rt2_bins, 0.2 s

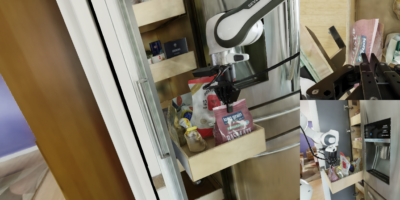R 378 83 130, -6 20 -98, 86 -49 -16, 5. Camera 87 691 447, 74 -61 -29, -68 -68 -28

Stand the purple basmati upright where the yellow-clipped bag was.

0 128 128 129 128 129 128 255
